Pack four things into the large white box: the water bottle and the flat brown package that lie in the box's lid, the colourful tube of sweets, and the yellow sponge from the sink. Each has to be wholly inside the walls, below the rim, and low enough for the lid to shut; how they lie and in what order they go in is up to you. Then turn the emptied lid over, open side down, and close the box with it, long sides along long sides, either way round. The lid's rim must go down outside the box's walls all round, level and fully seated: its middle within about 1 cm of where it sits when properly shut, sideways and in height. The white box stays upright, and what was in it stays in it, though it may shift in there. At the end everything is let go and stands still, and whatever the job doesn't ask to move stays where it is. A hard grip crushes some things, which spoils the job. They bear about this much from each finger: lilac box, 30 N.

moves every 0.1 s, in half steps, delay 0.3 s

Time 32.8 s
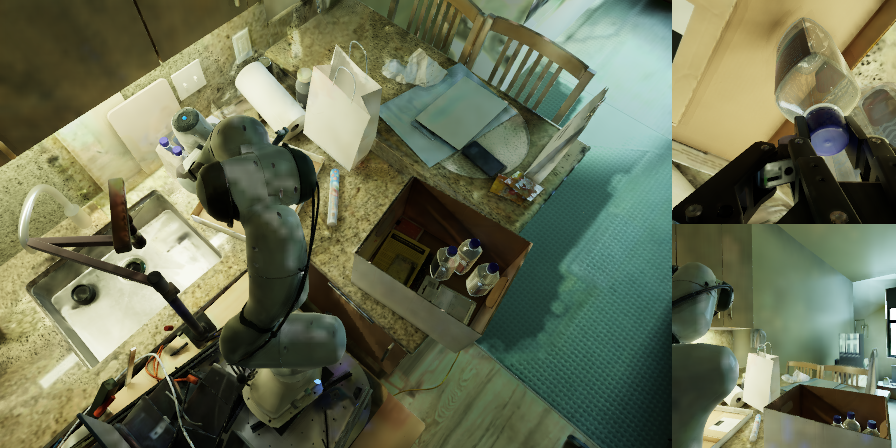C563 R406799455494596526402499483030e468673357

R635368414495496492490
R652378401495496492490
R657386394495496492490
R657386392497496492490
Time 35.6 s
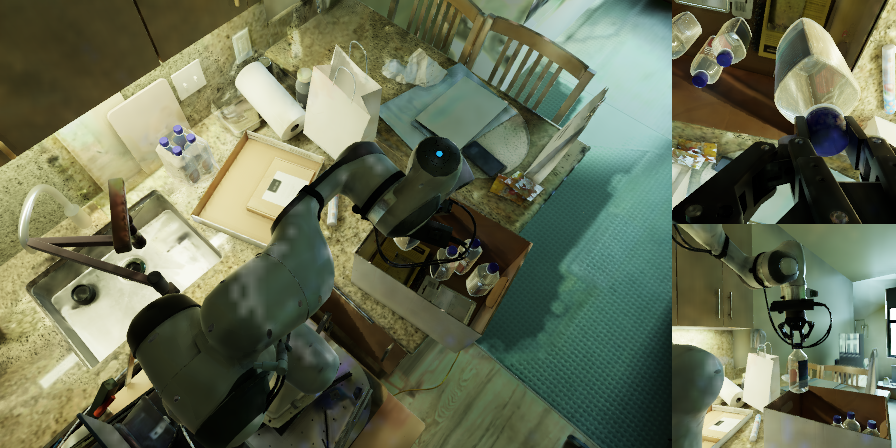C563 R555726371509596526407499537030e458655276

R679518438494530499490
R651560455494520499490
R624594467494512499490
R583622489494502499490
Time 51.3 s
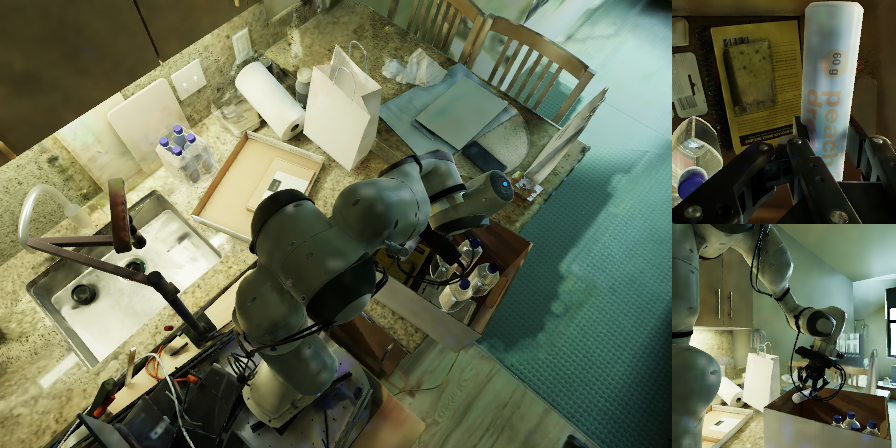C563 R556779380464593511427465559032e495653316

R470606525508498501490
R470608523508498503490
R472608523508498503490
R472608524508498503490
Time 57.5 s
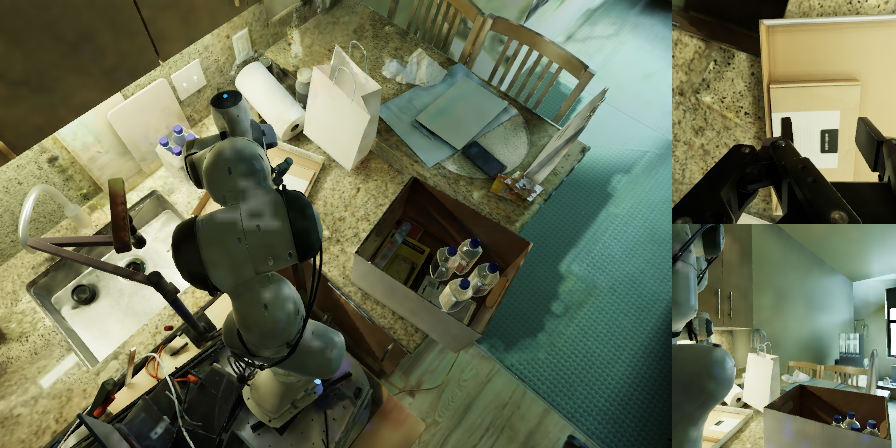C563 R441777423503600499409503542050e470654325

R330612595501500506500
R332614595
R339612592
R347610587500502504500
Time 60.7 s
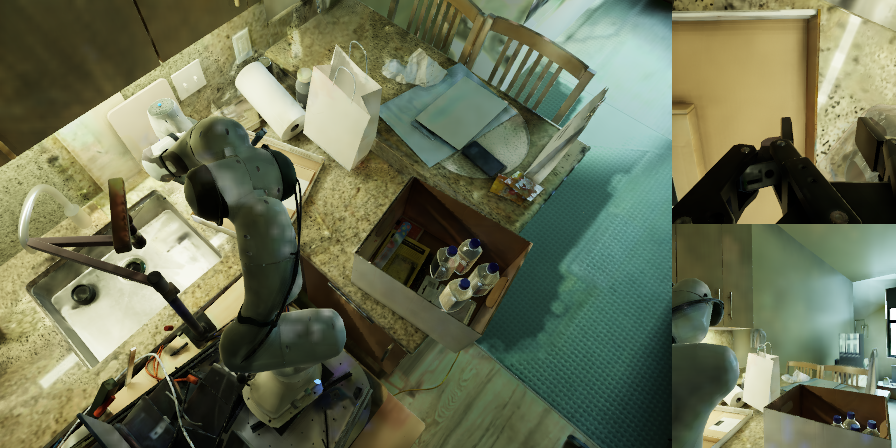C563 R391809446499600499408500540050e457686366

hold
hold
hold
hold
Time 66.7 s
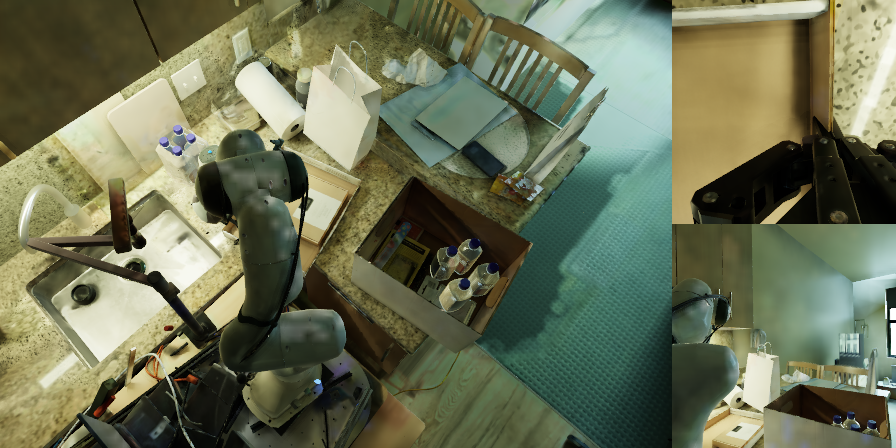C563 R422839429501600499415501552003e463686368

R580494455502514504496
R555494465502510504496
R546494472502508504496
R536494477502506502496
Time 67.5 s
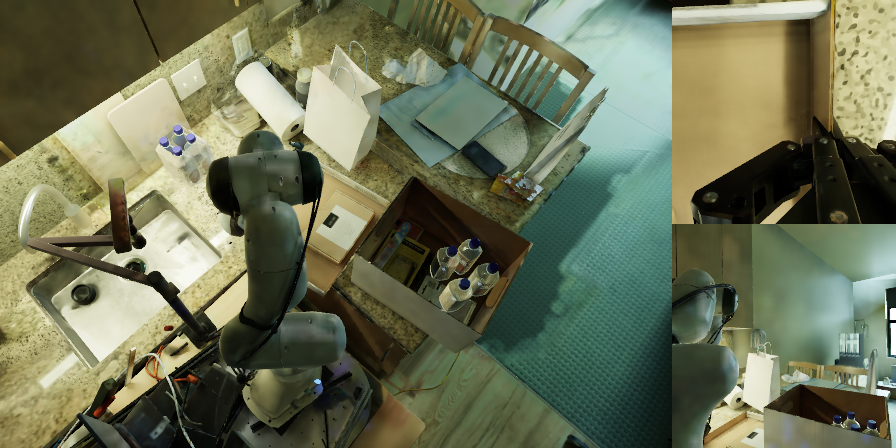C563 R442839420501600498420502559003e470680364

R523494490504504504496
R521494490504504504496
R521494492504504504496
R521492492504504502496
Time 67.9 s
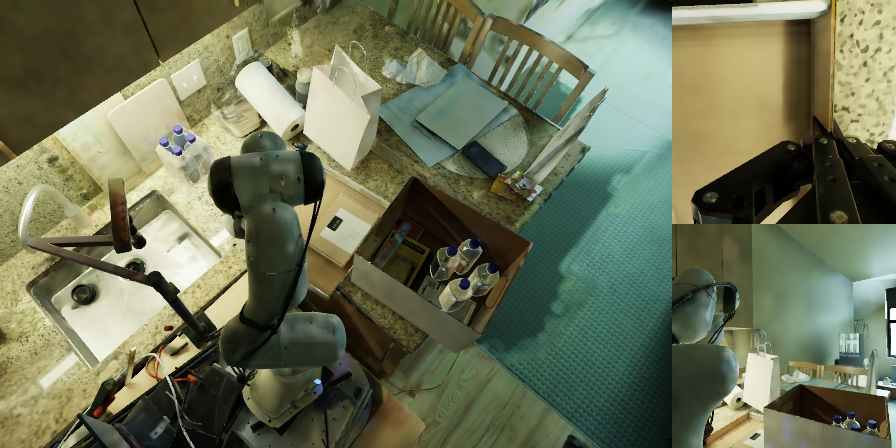C563 R445839418501600498420502560003e471679363

R516492495504504502496
R512492497
R506492499
R504492500
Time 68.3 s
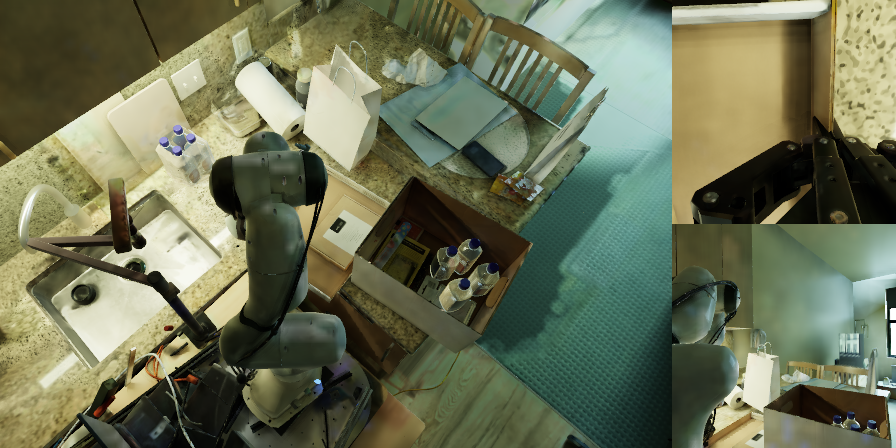C563 R447839417501600498421502561003e471679363

R502492500
R502492500
R502492502
R500492502
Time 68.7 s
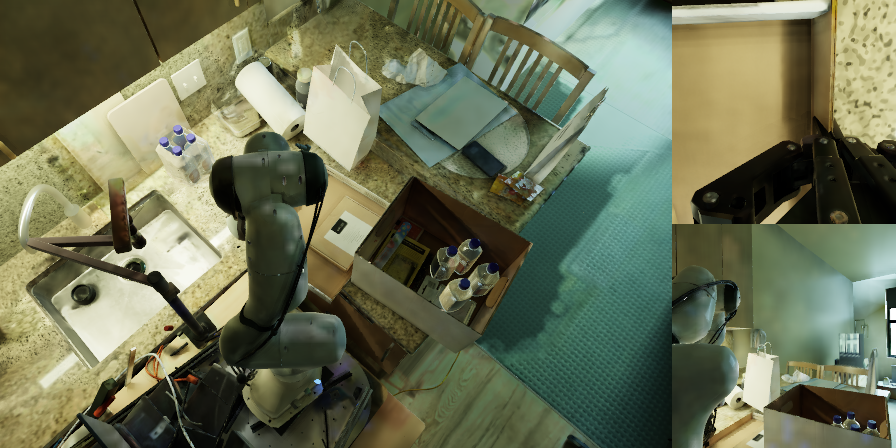C563 R448839417501600498421502561003e472678363

R500494502
R500496502
hold
hold
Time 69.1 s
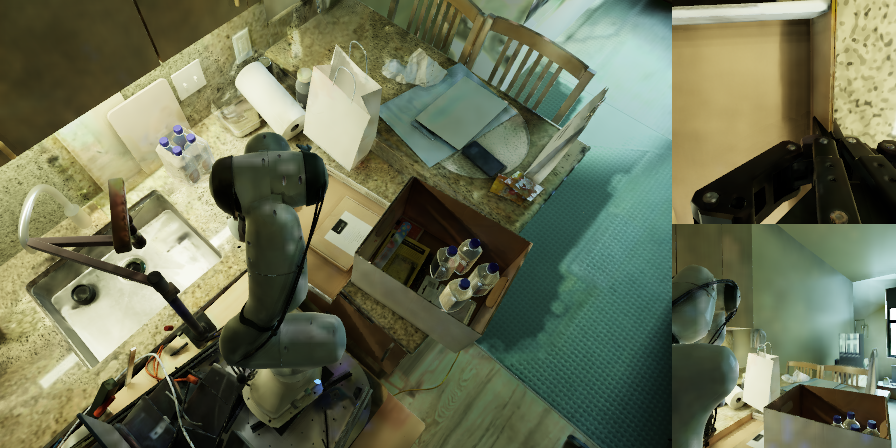C563 R448838416500600500421500562003e472678362

hold
hold
hold
hold
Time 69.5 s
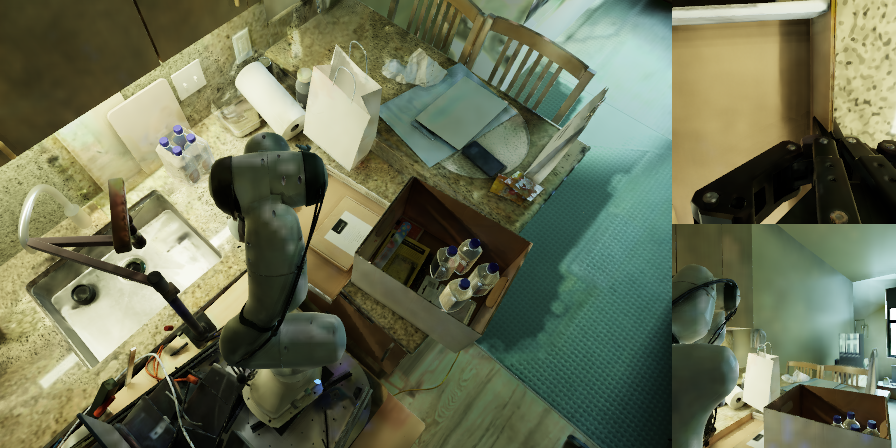C563 R448838416500600500421500562003e471678362

R500500502498500500536
R500498500498500500536
R500498500500500500534
R498498500498498500525
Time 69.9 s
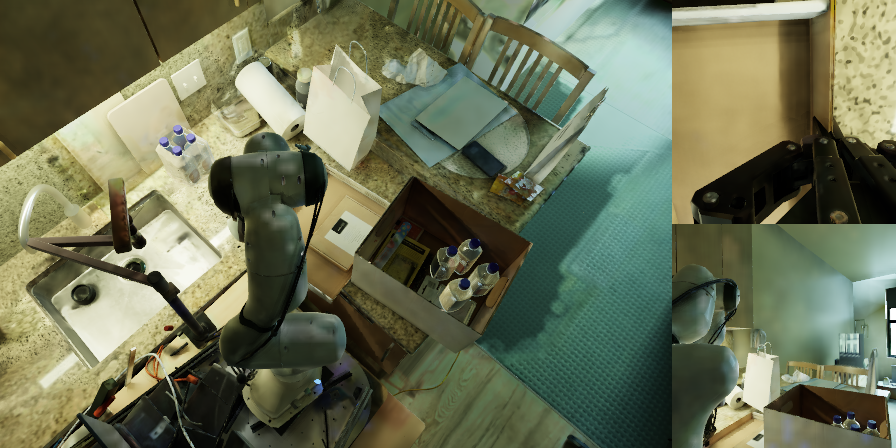C563 R448838417500600500422500562005e471677362

R496468498498498500517
R496438498498498500508
R517414507496498500500
R541400513492498499500
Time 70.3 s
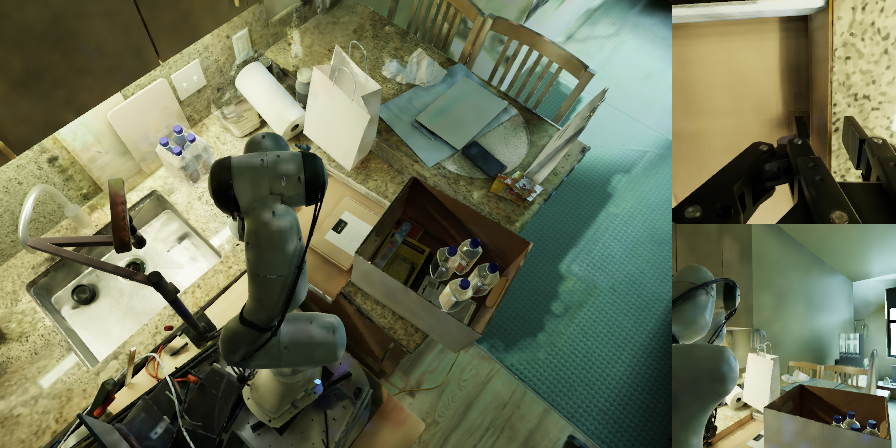C563 R449837417500600500422500562040e472676361

R581432527488498497500
R608468537484496495500
R623504548480496496500
R622526560478496496500
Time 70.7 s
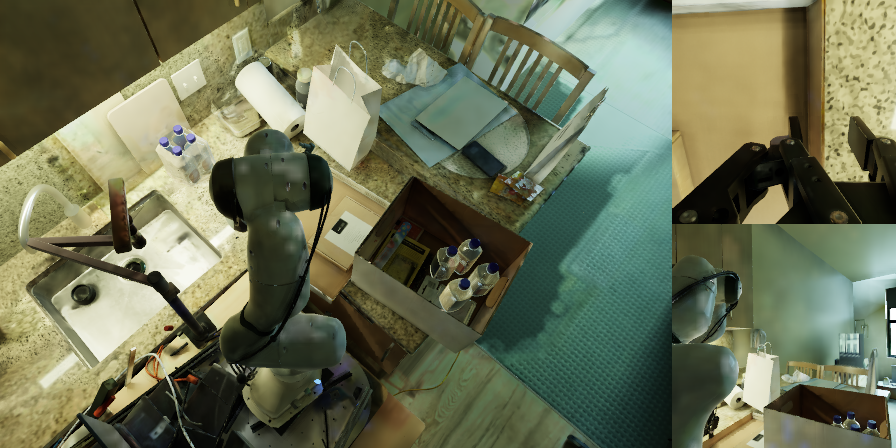C563 R453825419501600497421503562040e476671356

R618538568478496496500
R613546573478496496500
R592546566480496498500
R571544558484498499500
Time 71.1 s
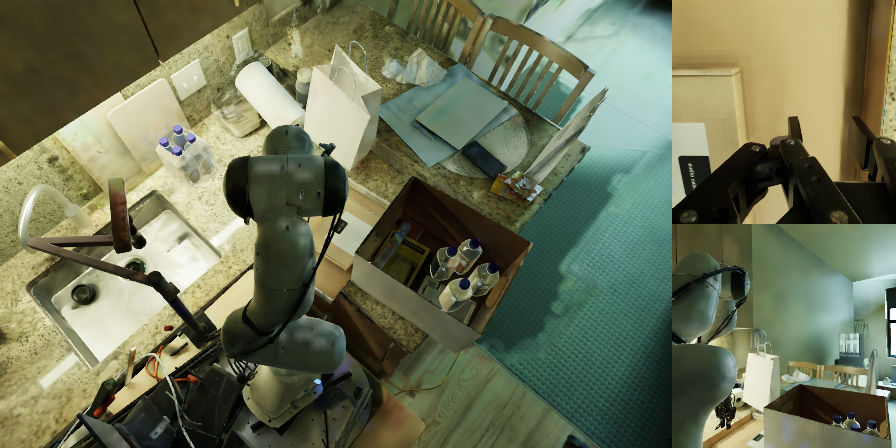C563 R474823424505599487421512560040e482671356

R540536545490498501500
R517530531494500501500
R504524522
R499520516
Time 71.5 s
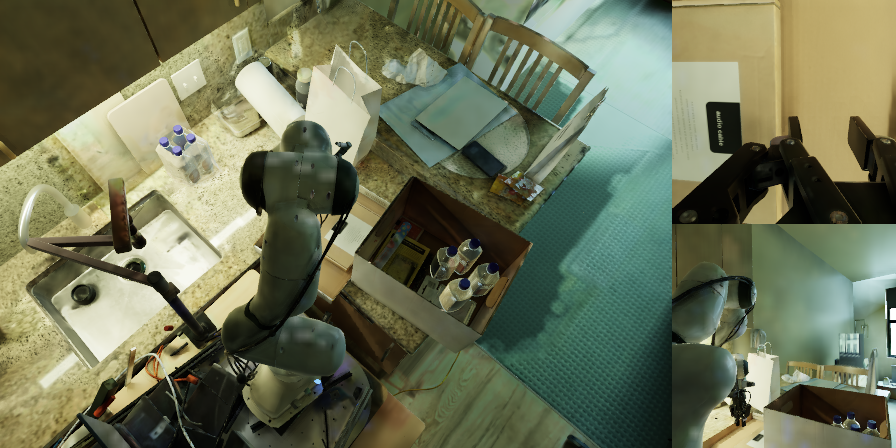C563 R487826430507597479420518557040e486677361

R497518514
R497518514
R497516512
R499514508
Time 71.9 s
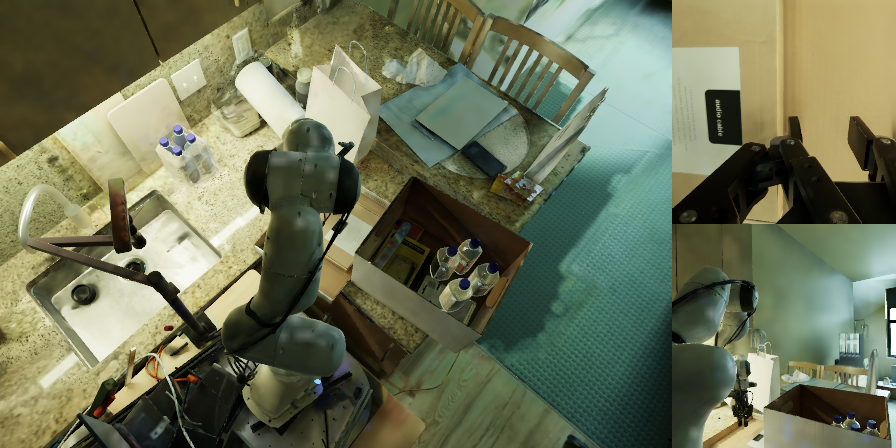C563 R488827432507597478420519557040e487679363

R498508504
hold
hold
R500494500
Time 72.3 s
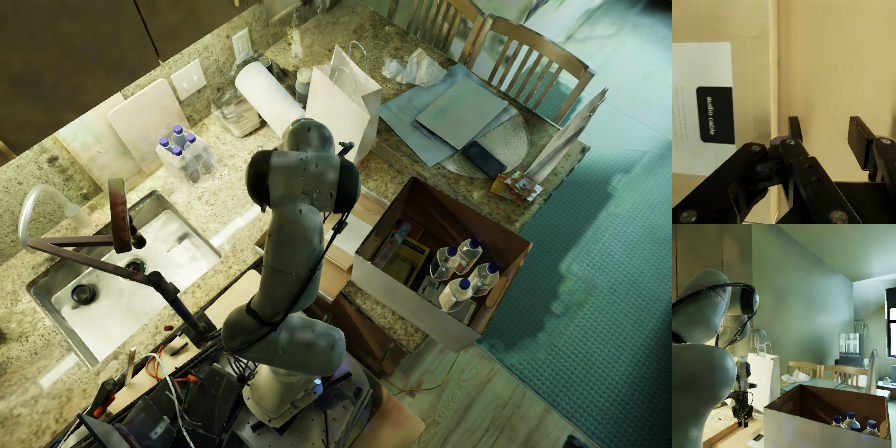C563 R487829433506597477420519557040e487681364

R502494498
R502496498
R502496496
R502496496
R502496496
R502496496
R502496496
R502496496
R502496496
R502496496
R500498496
R500498496
hold
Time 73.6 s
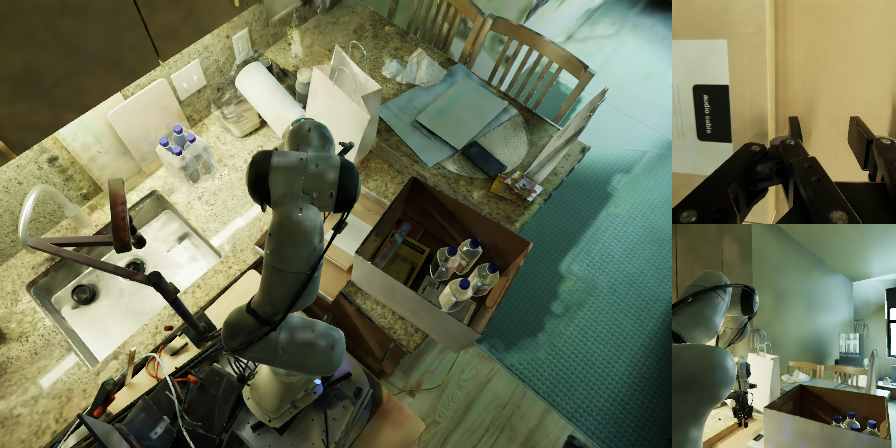C563 R487829434507597477420519557040e487682365

hold
hold
hold
hold
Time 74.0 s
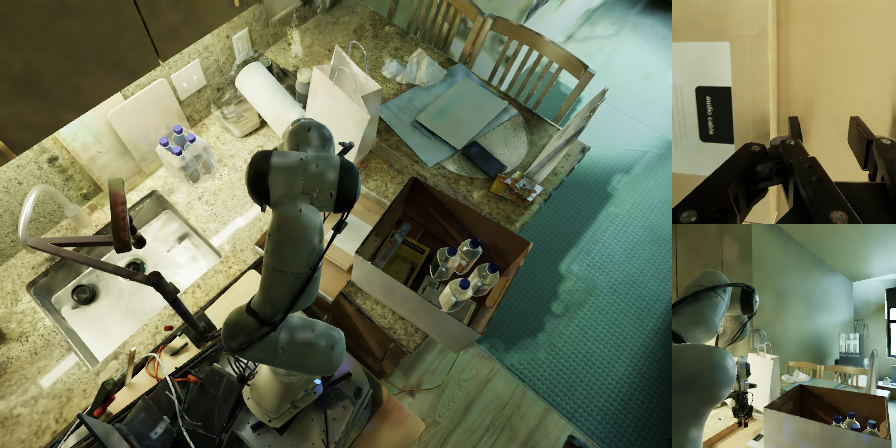C563 R487829433507597477420519557040e487681364

R504524498
R505546492
R505566494
R502582500
R503570506
R505552510
R511532511
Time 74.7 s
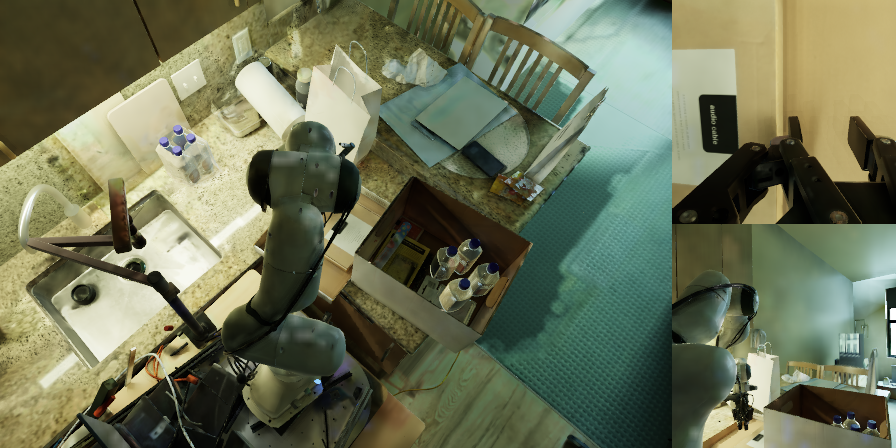C563 R488833430506597476420520557040e488683365

R515520513
R521516508
R524514504
R530514495
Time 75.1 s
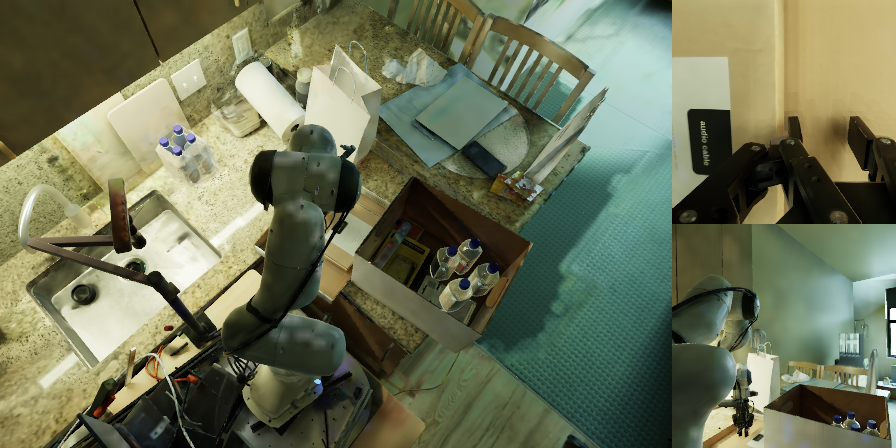C563 R489838429506597475420519557040e488685367

R533514489
R539516485504496500500
R540514480504494502500
R531512487504494502500
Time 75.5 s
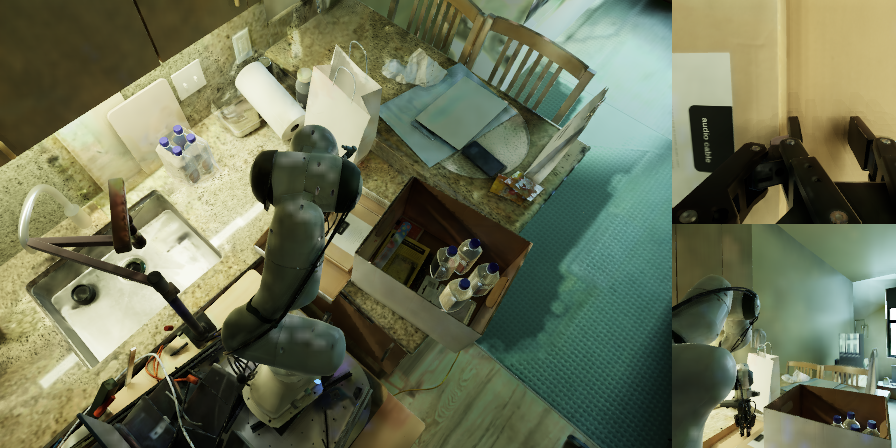C563 R492839428506597475421520558040e489685367

R520508494504494500500
R514506497504494500500
R512506497
R512506497
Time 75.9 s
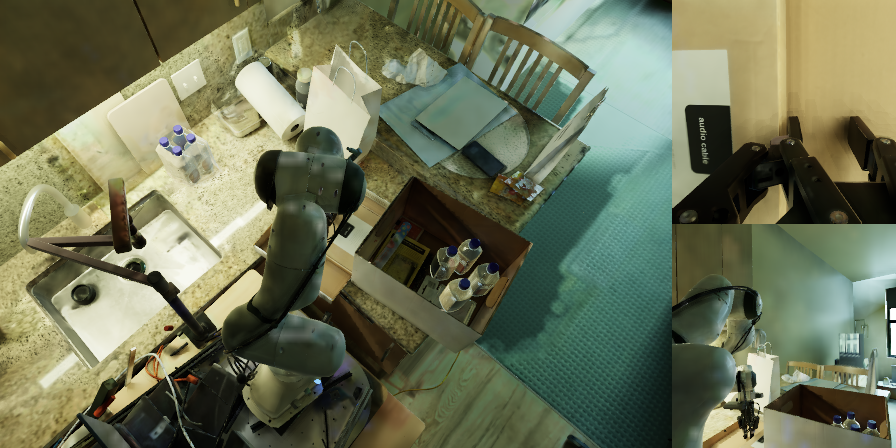C563 R495840426506597476421519558040e490685367

R512506497
R512506499
R512506497
R510506497
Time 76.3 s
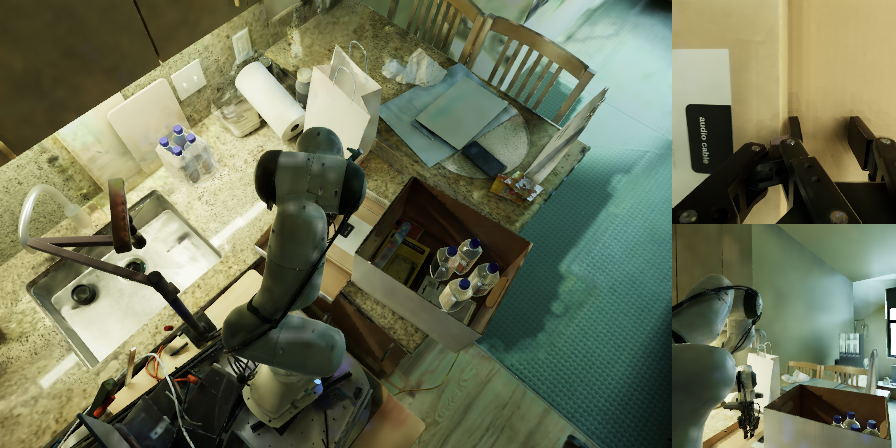C563 R495840426506597477420519557040e490685366

R512498497
R514492495498500498500
R516486495496500496500
R517480492493500493500
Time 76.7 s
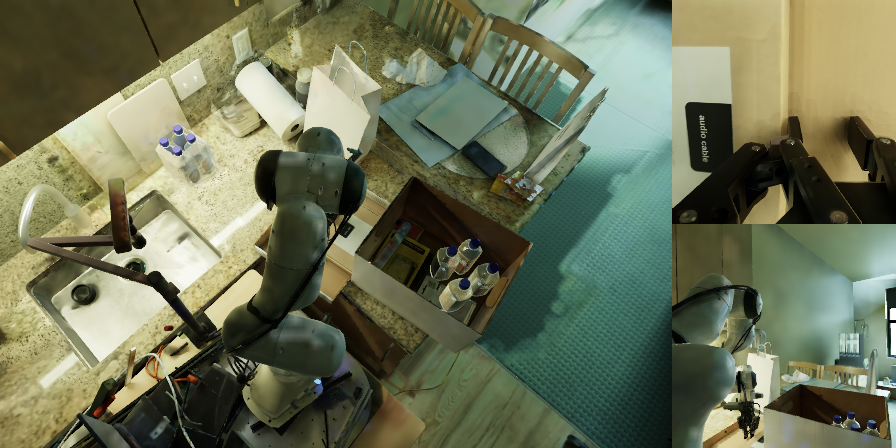C563 R496840426506597478420518557039e490684366

R519472490491500489500
R519464490486502483500
R519458490484502479500
R517454490484504477500
R517452490482504475500
R517450492482504473500
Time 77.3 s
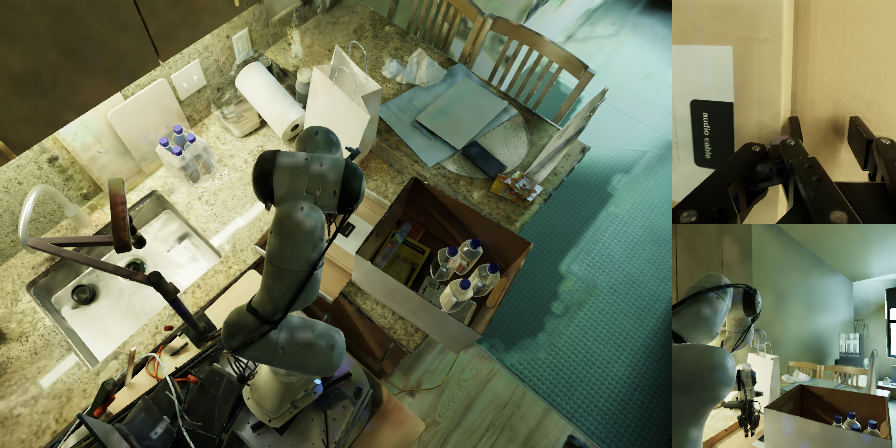C563 R497836425510596475420523555039e488683365

R519448490477504470500
R523448488475504466500
R527448486472504460500
R533448481470504456500
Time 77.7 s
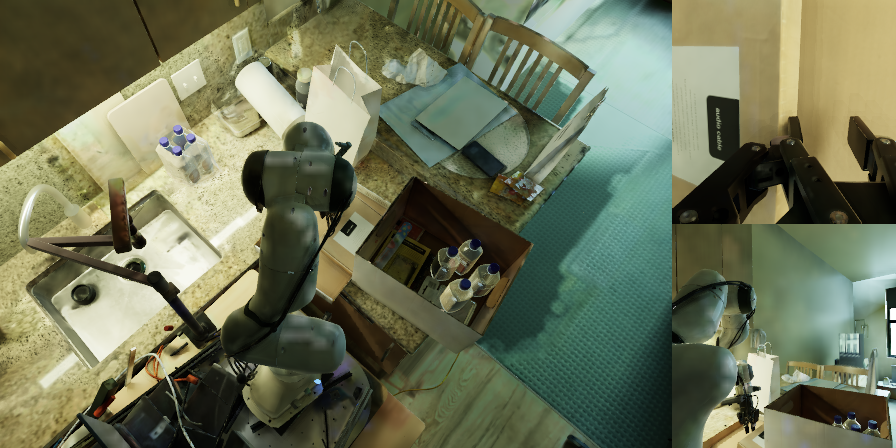C563 R498830424520593469422535553039e484681365

R540448476470506454500
R544452474470506454500
R548458474470506456500
R548464474472504458500
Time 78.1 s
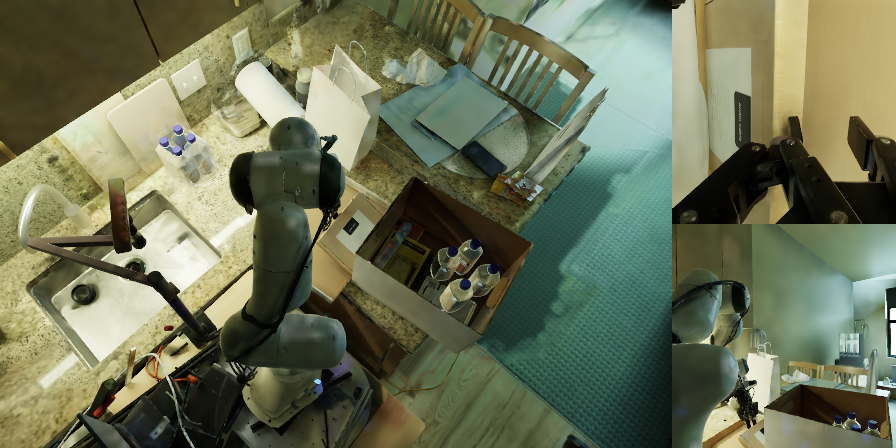C563 R502821421536583458430554547039e478681365

R548472476475504462500
R544476476477504464500
R540478480481504469500
R535480483484502473500
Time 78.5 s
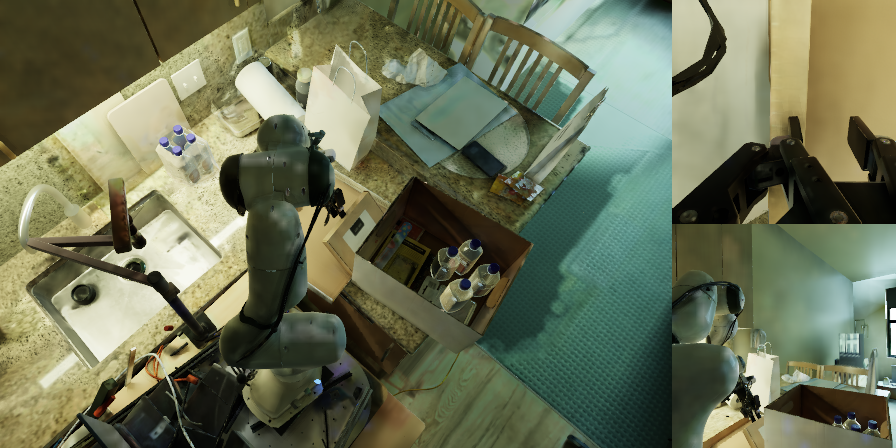C563 R509813416550569447442572539039e474682366

R523480492490502481500
R512478499495502488500
R501484506497502492500
R493490509499500494500
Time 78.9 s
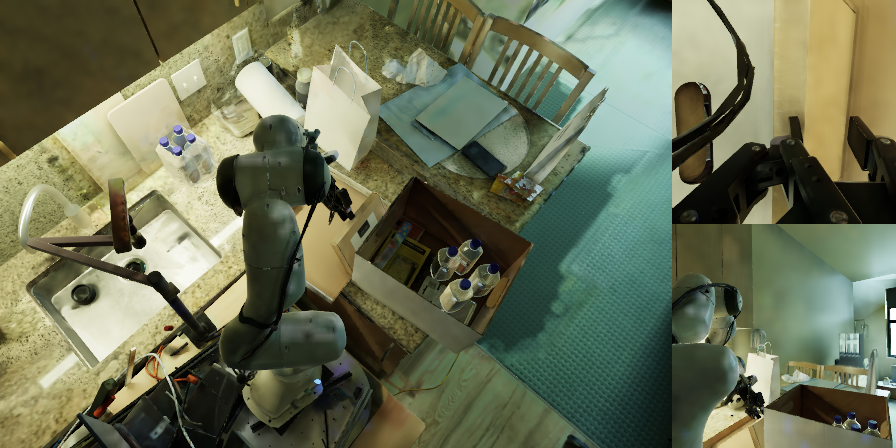C563 R516808411557557441451581532039e472684367

R489492511
R487492511
R487492511
R485492511
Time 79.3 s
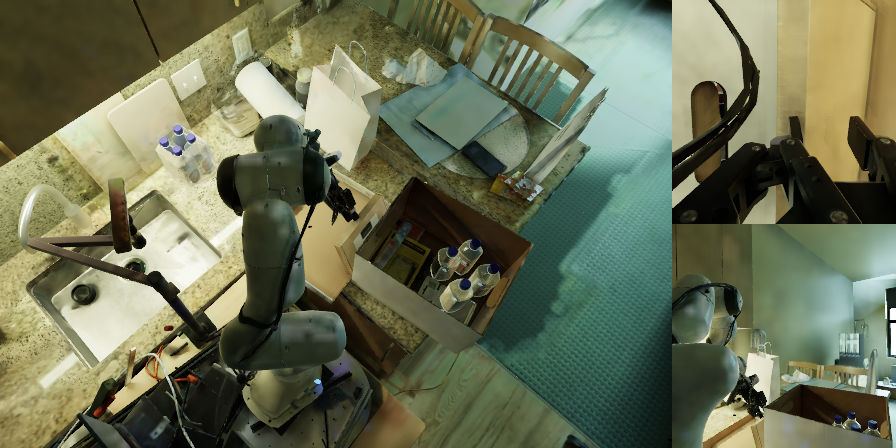C563 R518807410558556440453582532039e472684367

R487494511
R491496509
R494500505
hold
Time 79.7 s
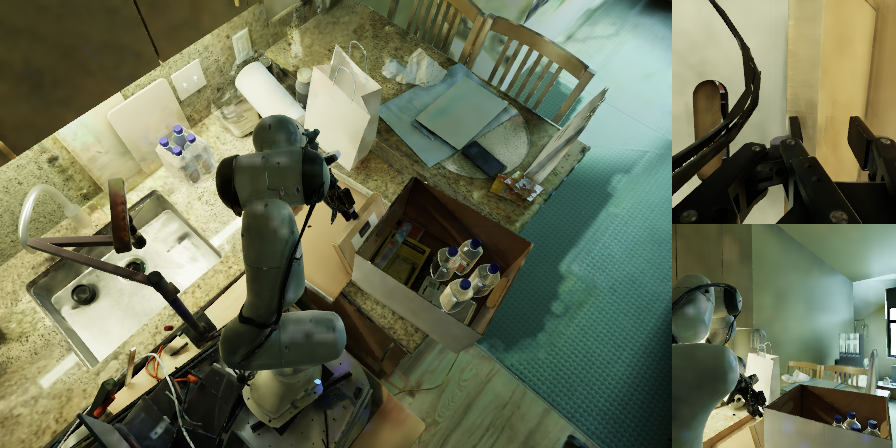C563 R516806411558555441453583531039e472684367

R502504500
R502506500
R502506500
R502506502
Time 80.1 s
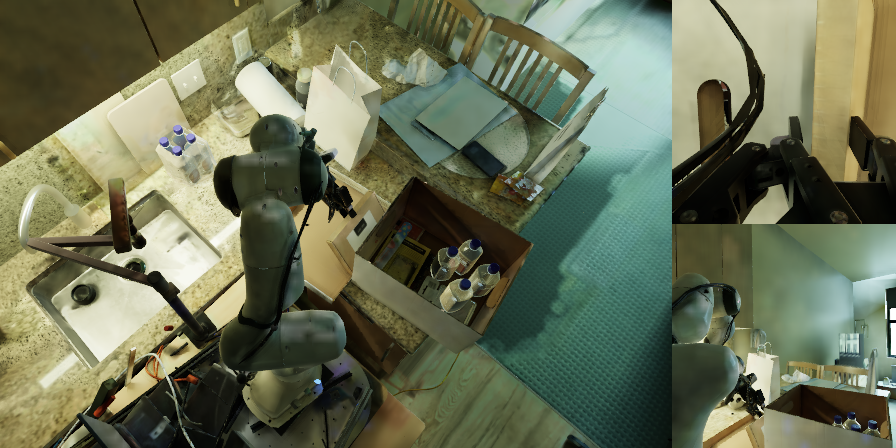C563 R516805412559555441454583532039e471684367

R502506500
R502504500
hold
hold
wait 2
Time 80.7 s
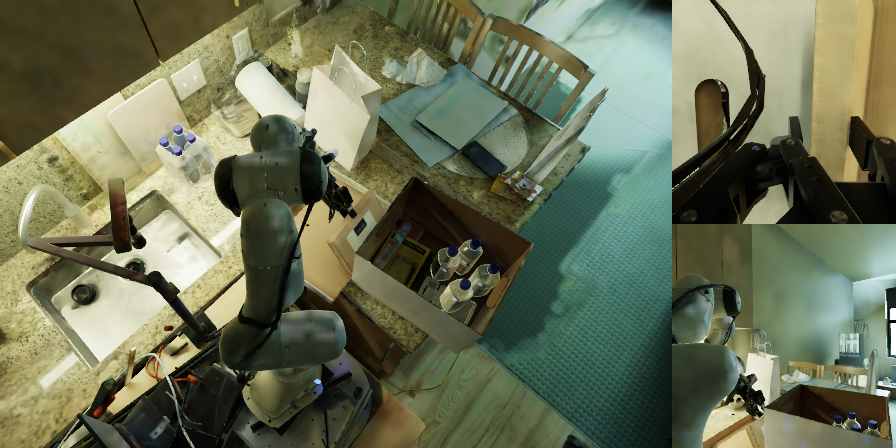C563 R516806412559555440455583531039e472684367

hold
R504504496507500511500
R509508491516500523500
R515514489525498532500
R516512481532496539500
R512508475533492539500
R506506471535490539500
R499504470533488535500
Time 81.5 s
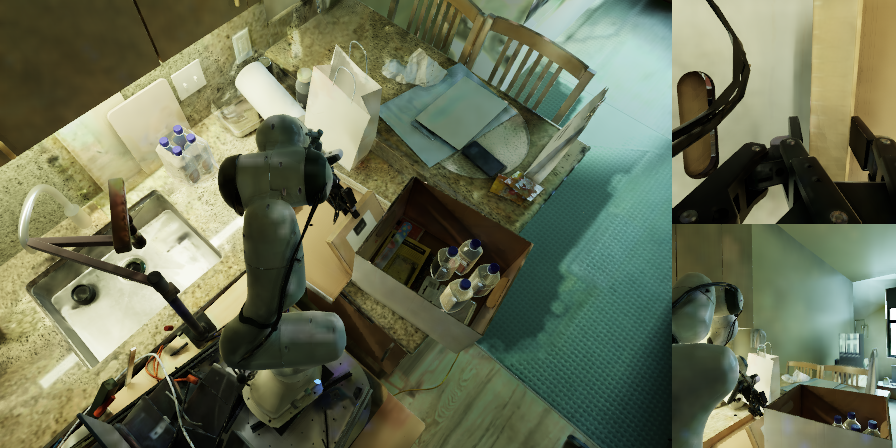C563 R520809413554564446448576538039e475681365

R497504470533488531500
R496502472530488525500
R498500474528488520500
R496496478519488512500
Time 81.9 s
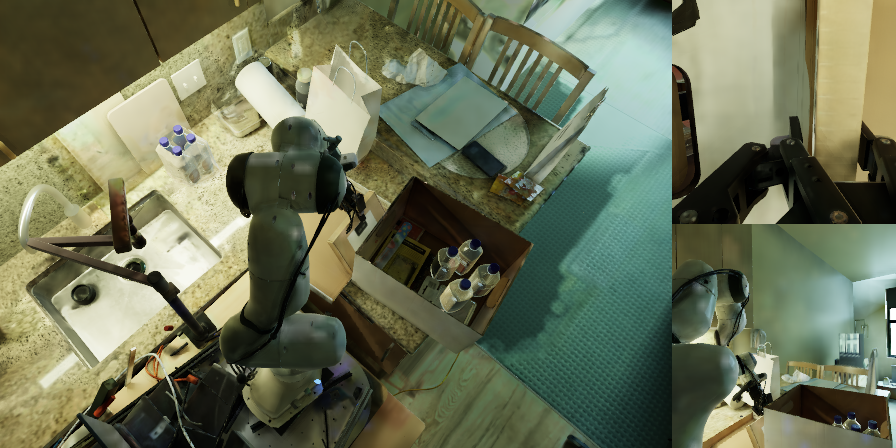C563 R523812412544580459436560548039e481673358

R494492480511490509500
R493490485506492505500
R493490489504492504500
R495492490504494504460
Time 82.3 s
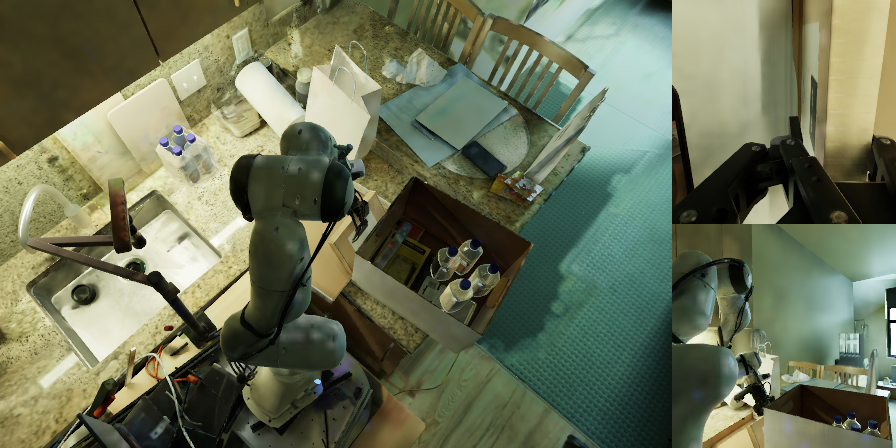C563 R523813410539586468431551552039e483669353

R495492492504494504460
R497492492504494502463
R499492492502496502472
R501494494500498500476
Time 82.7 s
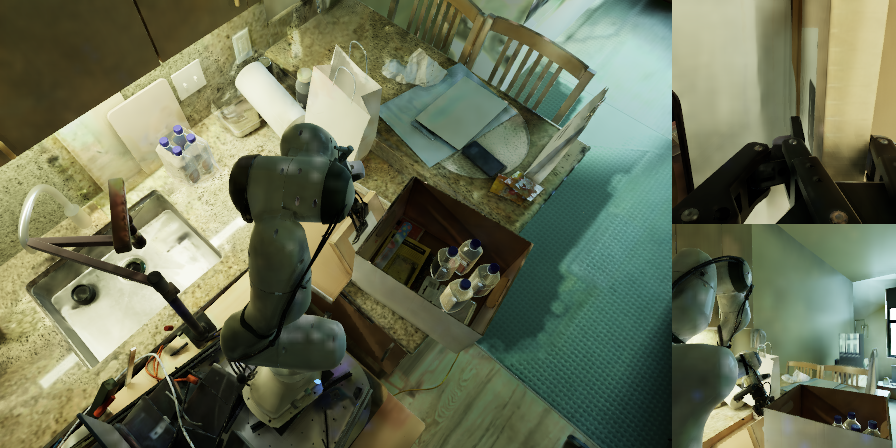C563 R523813410539587470430549551027e483667351

R502494498500500500476
R502498500498500498476
hold
hold
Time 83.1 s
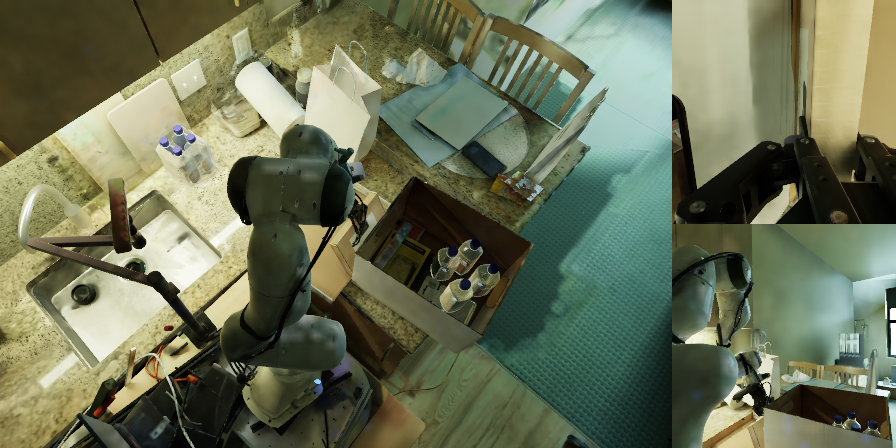C563 R522812409538588472428548551024e483666350

hold
R489470511
R474438520
R457398534
R441366543
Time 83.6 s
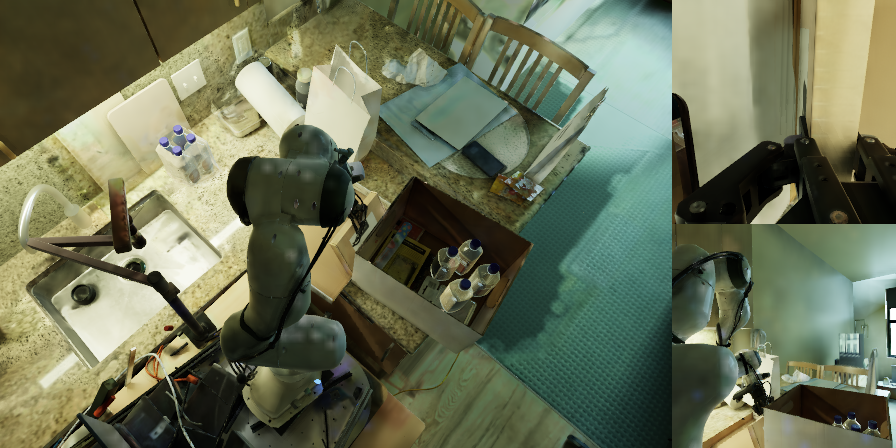C563 R522812409539588472428548551024e482665348

R434342544502502504490
R433330540503504508490
R446320527507504515490
R459312518510504521490
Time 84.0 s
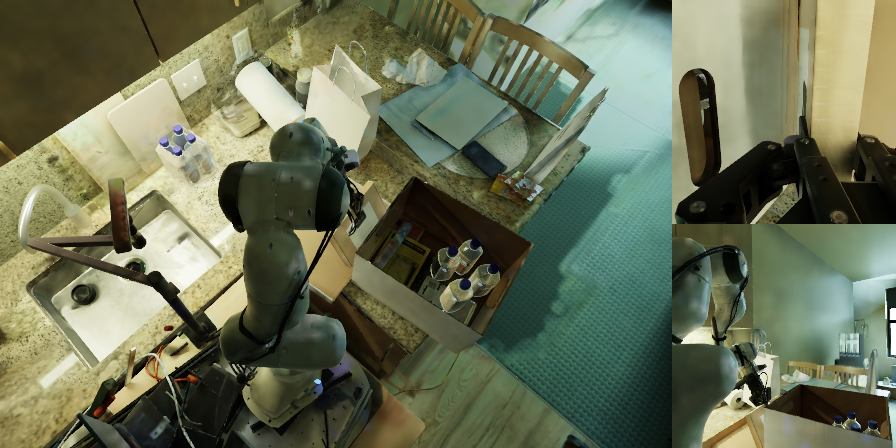C563 R517796414541587472429550549024e480661342

R473306508514504525490
R482300504516504527490
R505306488517504529490
R524314472519502531490
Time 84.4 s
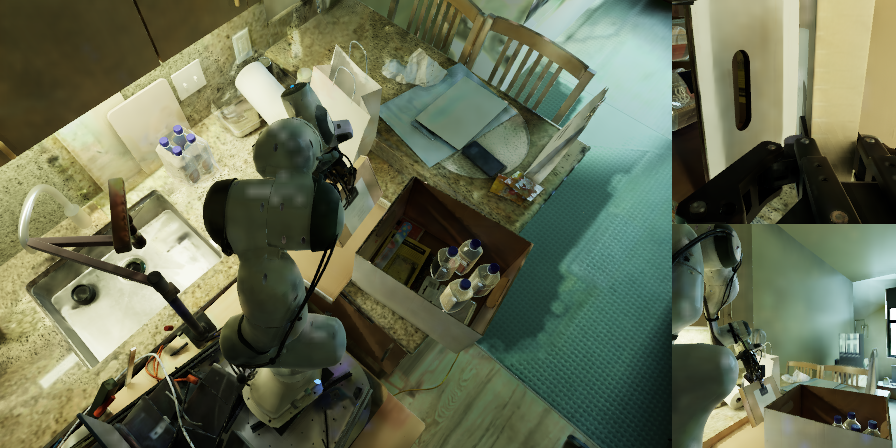C563 R512769418535590476426543551023e478654328

R564356446514502523490
R596392423510502517490
R617440408505502512490
R624478401503502510490
